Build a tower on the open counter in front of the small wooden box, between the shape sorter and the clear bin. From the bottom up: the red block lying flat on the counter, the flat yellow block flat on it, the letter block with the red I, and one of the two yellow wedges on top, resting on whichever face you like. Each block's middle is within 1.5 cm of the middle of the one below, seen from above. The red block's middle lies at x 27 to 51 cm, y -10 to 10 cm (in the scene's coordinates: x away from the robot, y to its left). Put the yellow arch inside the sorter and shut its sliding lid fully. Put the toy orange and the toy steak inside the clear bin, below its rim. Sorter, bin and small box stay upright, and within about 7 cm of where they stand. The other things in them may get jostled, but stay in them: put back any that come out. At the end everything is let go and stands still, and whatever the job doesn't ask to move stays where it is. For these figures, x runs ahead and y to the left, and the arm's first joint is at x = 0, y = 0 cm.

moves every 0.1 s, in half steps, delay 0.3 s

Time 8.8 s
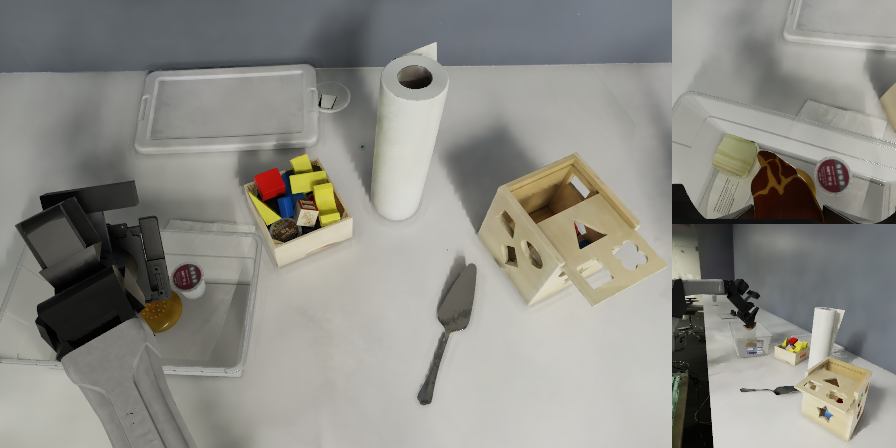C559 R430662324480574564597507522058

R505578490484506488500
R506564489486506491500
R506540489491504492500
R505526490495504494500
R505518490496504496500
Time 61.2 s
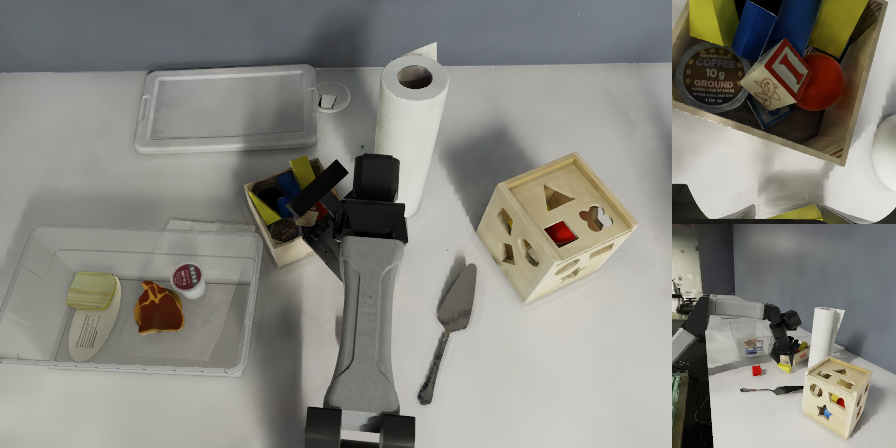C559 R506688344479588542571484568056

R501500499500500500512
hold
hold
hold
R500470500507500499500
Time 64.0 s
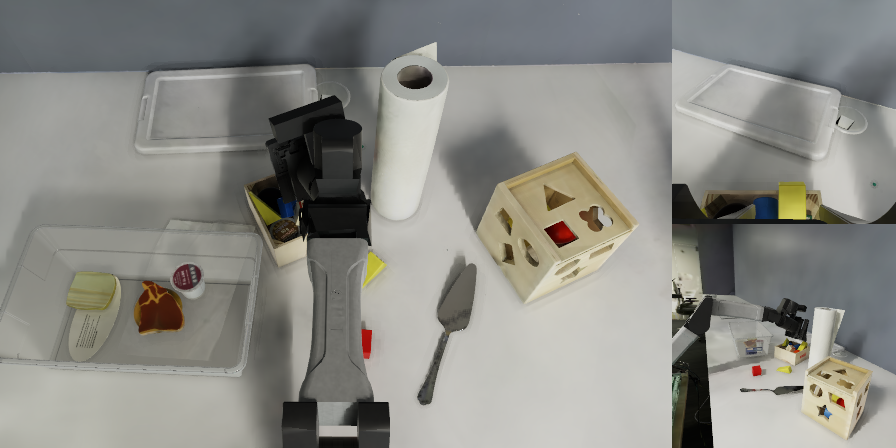C559 R484668376465542584592497540056

hold
hold
R499502514503500503500
R495508531505500503500
R495518542505498503500
R496538546
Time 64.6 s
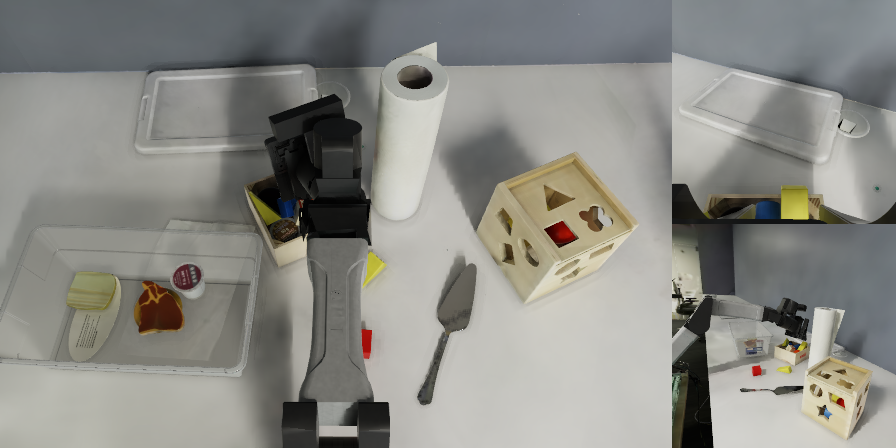C559 R483666377463540584591498541056

R495558534497498503500
R496564522493498504500
R496552514491498502500
R496540511494498502500
R498528507
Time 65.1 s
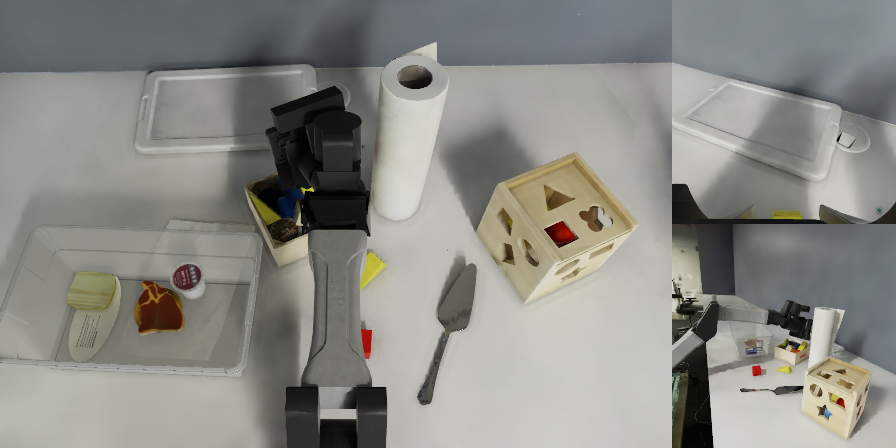C559 R482668383462536585591498541056

R500522506
R500522506
R500522506
R500522506
R500522506
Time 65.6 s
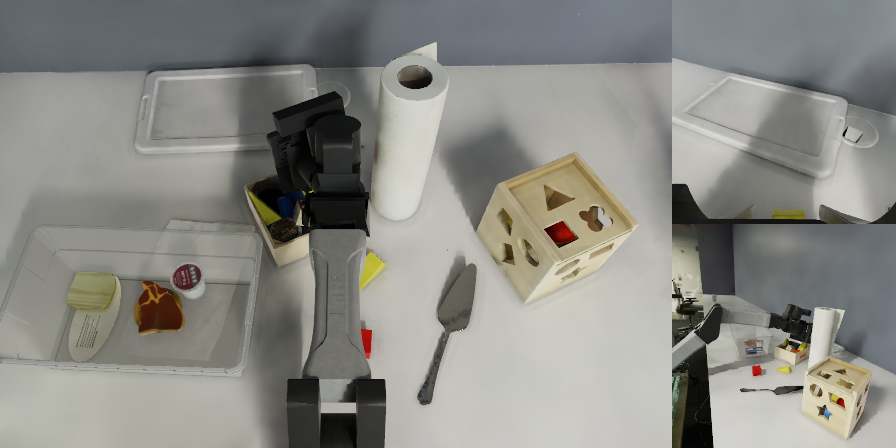C559 R482672384461537584591500542056

R500520506
R500512503
hold
R500494500
R500494500
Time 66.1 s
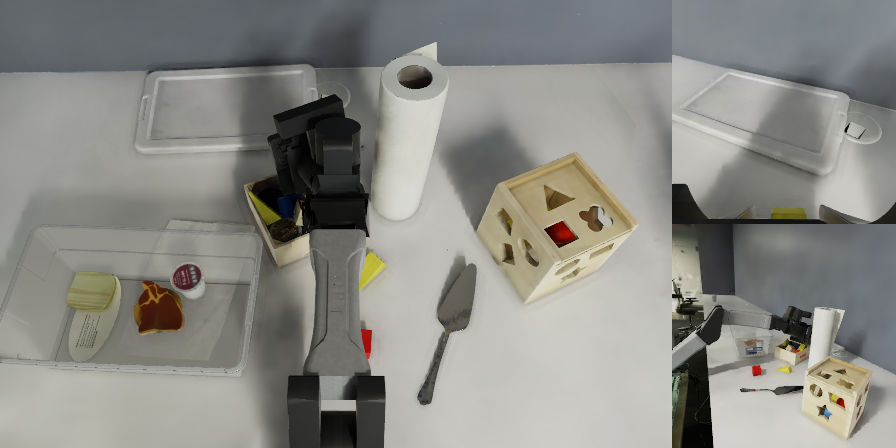C559 R482675384460538583590501543056

R500494500
R501494501
R500494500
R500496500
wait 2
R501500499499500499495
R501500499499500499495
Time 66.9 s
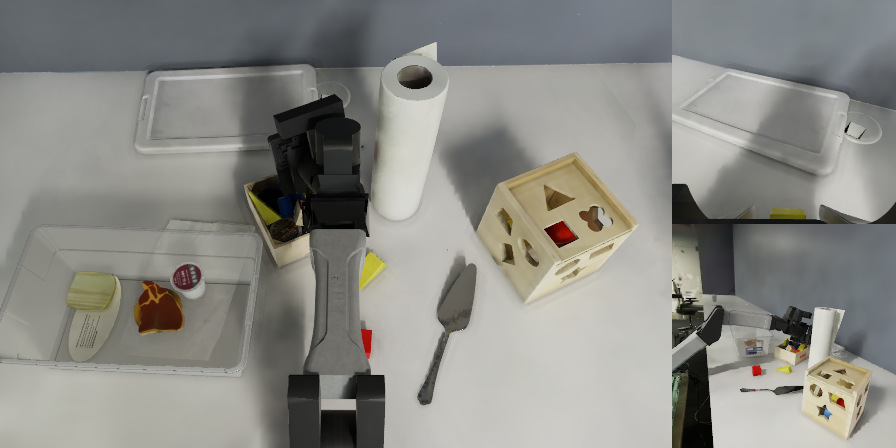C559 R482674385460538584590501543056

R500500500500500500490
R500502500500500500490
R501502499499500499490
R501502499499500499490
R500502500499500499490
R500500500501500499490
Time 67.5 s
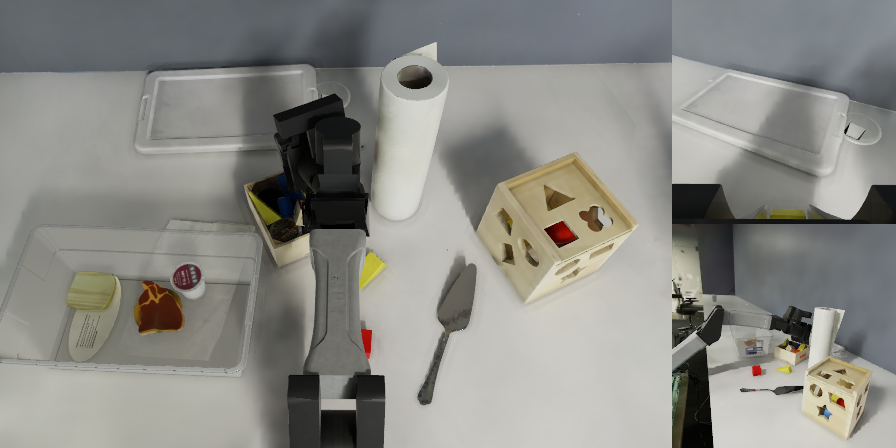C559 R482674385460538584590501543037

R501500501501500499495
R501502501500500500490
R501502501500500500495
R500502500500500500495
R500502500500500500495
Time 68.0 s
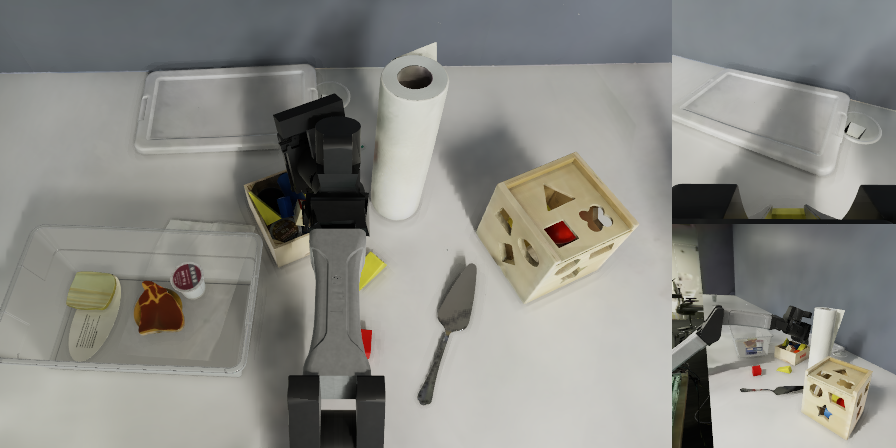C559 R482674385460538583590501543026

R500502500500500500505
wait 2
R500472500506500500500
R501440499513500499500
R501414499518500500500
R502388496523500499500
R504360486527500500500
R506328479531500499500
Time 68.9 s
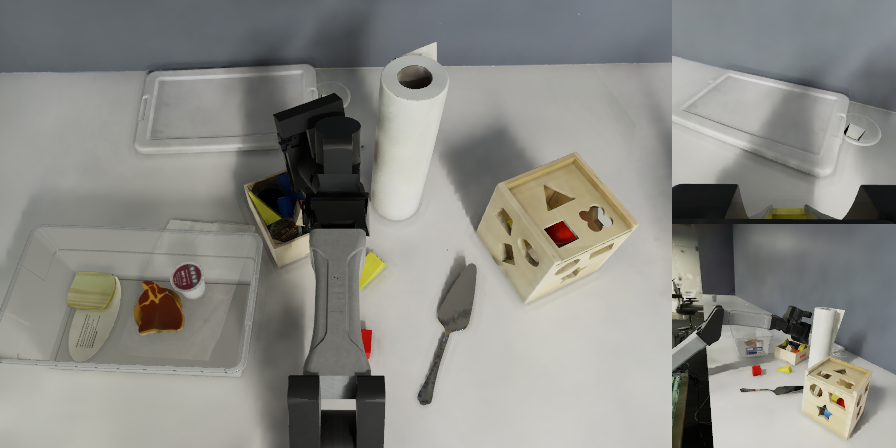C559 R482674385460538584590501543026

R515322447526506499500
R526334418516512497500
R547394384492526497500
R564456367470536497500
R575512359458544497500
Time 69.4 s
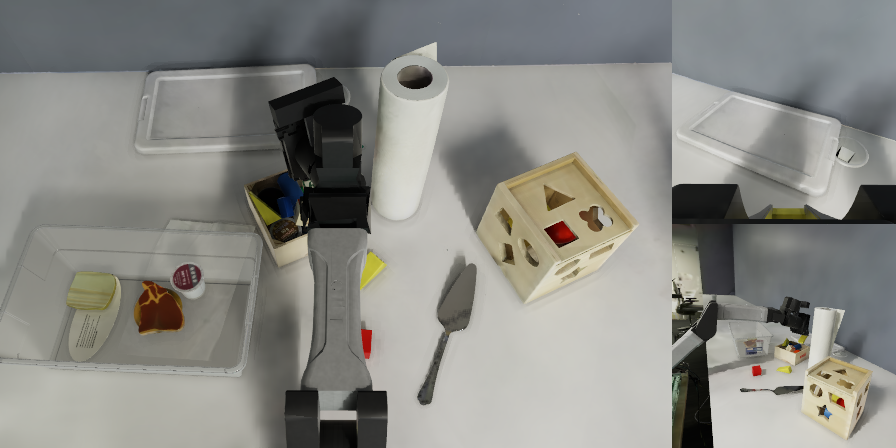C559 R482662384460531587590497542026

R578536359455548497500
R576546356455548497500
R570538353460546498500
R566532354465544496500
R563532354466544495500
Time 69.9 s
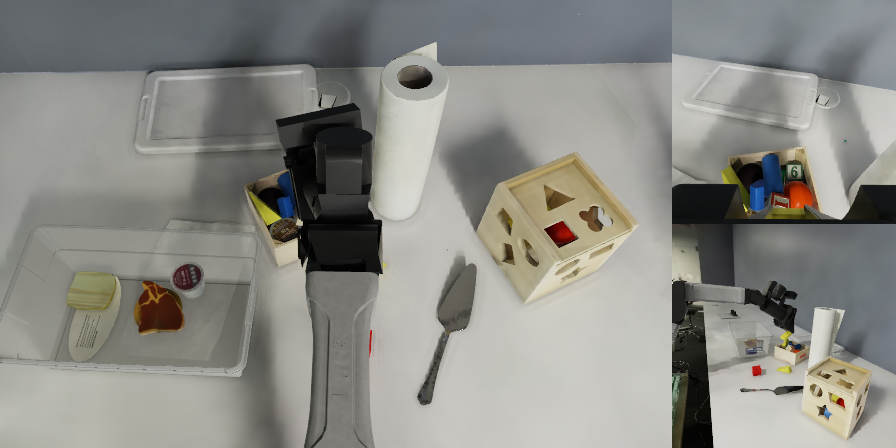C559 R490654358476549584596501527026

R553542376468538497500
R546554395468532497500
R536564426472526498500
R526572442472520498500
R518554463480514499500
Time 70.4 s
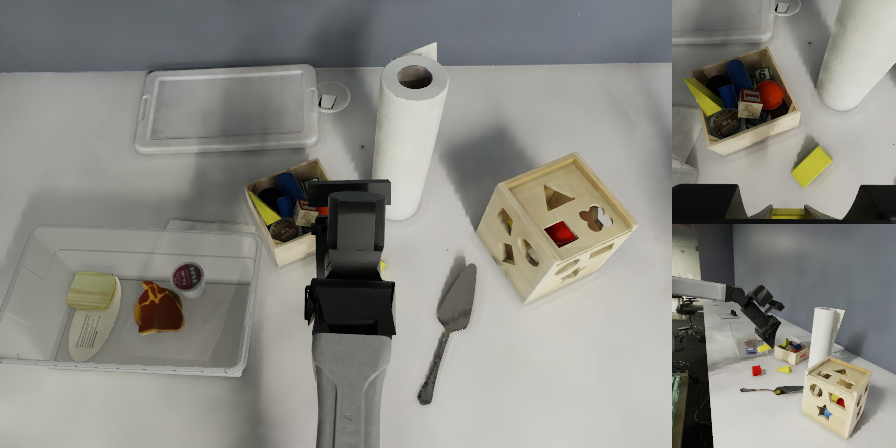C559 R501666328497574567600502502026

R513544475484510500500
R511534482487508501500
R510530484489506499500
R508524482490506501500
R508518482493506501500
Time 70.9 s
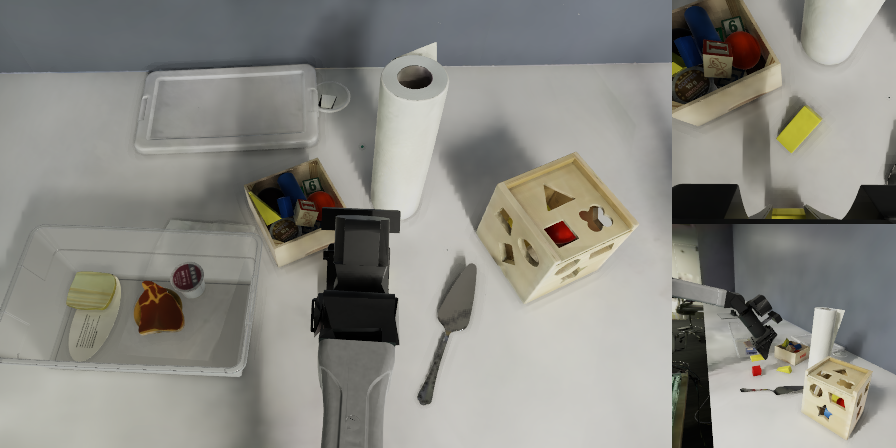C559 R504675321503582557600500495026

R508518482493506501500
R508518482493506501500
R507512486494504500500
R503506492
R502500496
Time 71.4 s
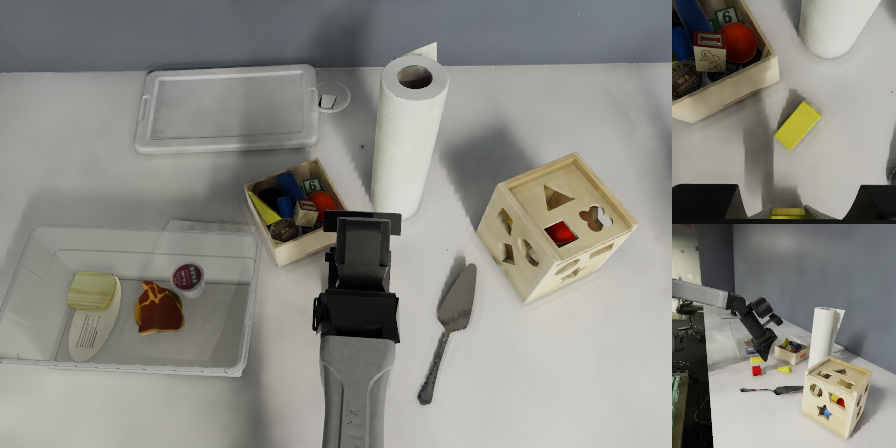C559 R504677321503583555600500494026

hold
hold
hold
R500508500
R501516499
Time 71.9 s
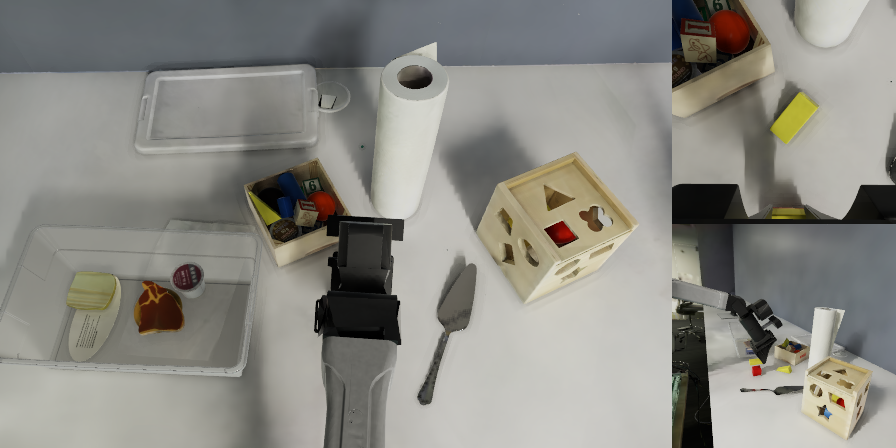C559 R505679319504585553600500492026

R501520501
R501516504
R500512506
R501510504
R500502506
R501496507
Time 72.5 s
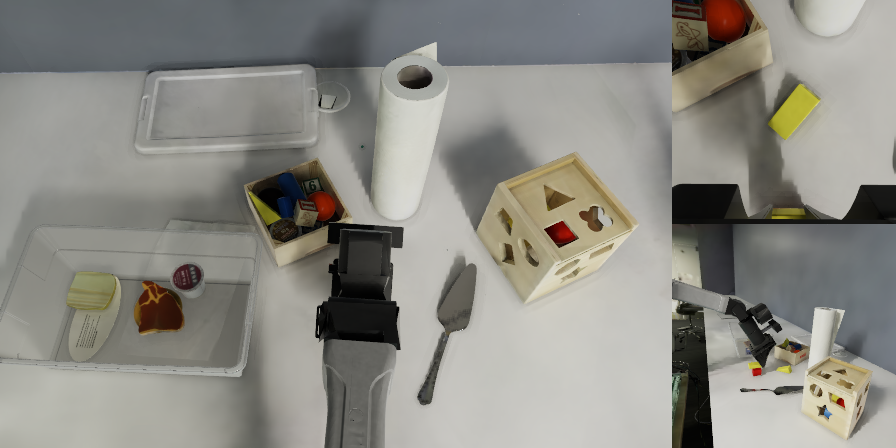C559 R505683318504585552600500492026

R501496507
R501496507
R500496506
R500496503
R500496503
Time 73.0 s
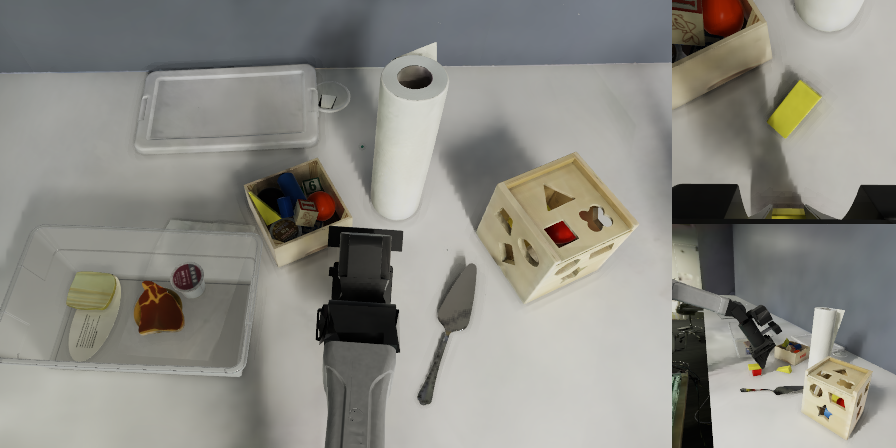C559 R505685318504586552600500492026

hold
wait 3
R499498501500498500522
R499498501500500500522
R499498501500500500514
hold
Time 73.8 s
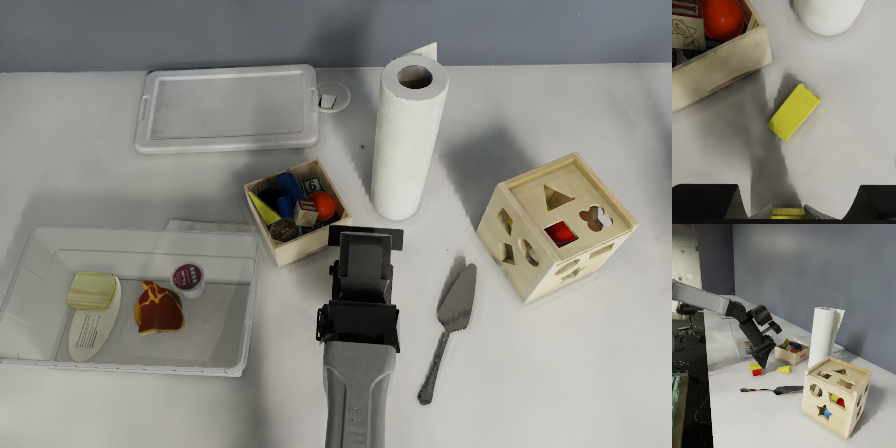C559 R505684319504585553600500492029

hold
hold
hold
hold
R500474500507500499500
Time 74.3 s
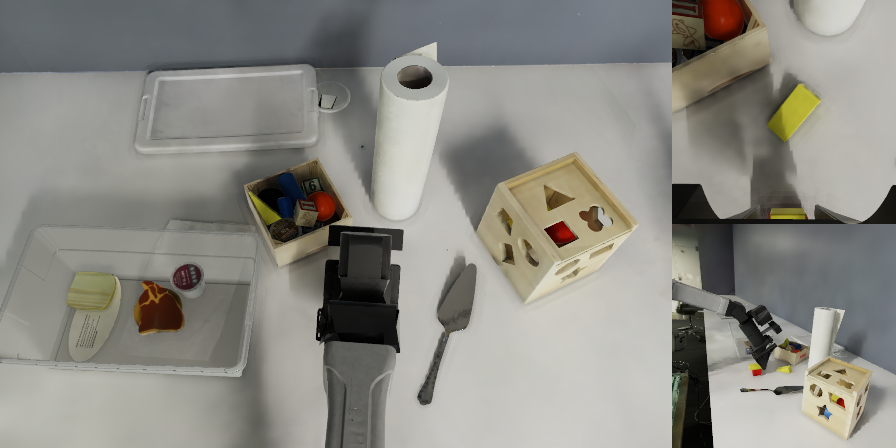C559 R505684319504585553600500492048

R500450500514500498500
R495428512521498500500
R490412522525496502500
R472412559524490509500
R456412592523482514500
R442418618522476518500
R427444620514472522500
R422462614510470523500
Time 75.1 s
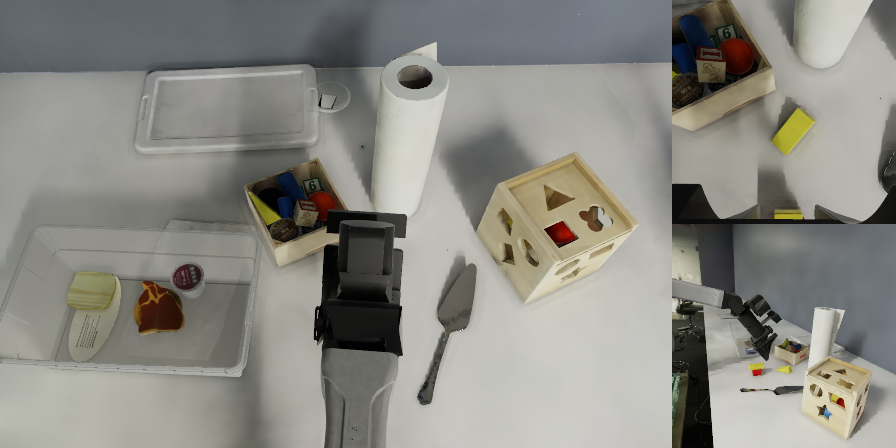C559 R505672324504578563600501493048

R424464607511470525500
R432492586504474523500
R438520566499476523500
R449540539493480519500
R460546522492484515500
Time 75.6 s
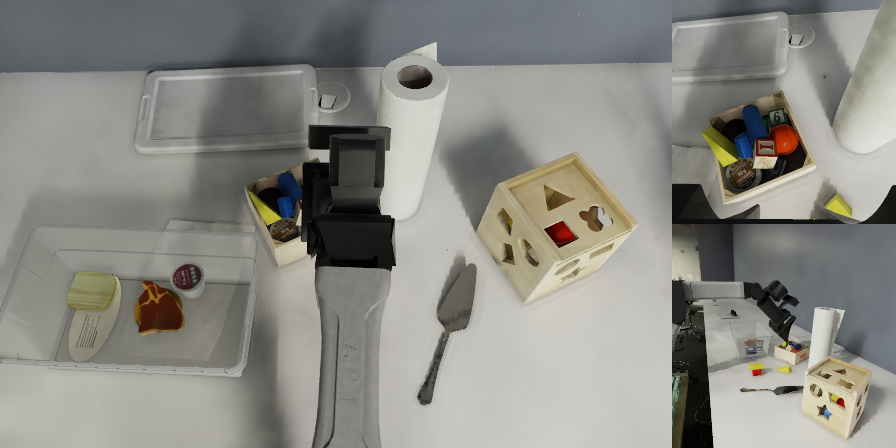C559 R496660346488570570599511506048

R471530510494490511500
R477512507498492507500
R481506506498494504500
R481506506498496504500
R484508506498496504500
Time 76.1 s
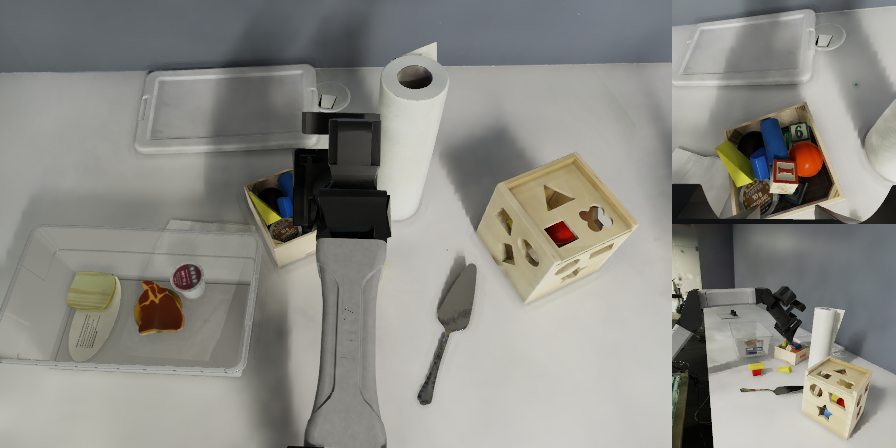C559 R490664354475570567597520515048

R483512505498496504500
R486512505
R490508504
R494504502
hold
